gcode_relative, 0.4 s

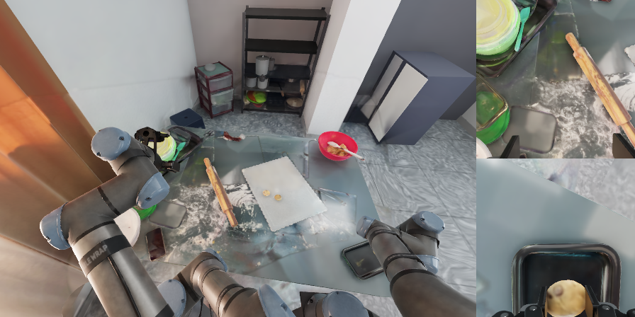R 240 -563 66, 0 0 -100, -93 -36 0, 38. L 373 350 426, 47 2 -88, 1 -100 -1, 87. Camera -71 48 992, 67 4 -74, 5 -100 0

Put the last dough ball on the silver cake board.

T1 G91 G1 X16.8 Y21.9 Z2.5 A0.0 B0.0 C0.6 S38.9
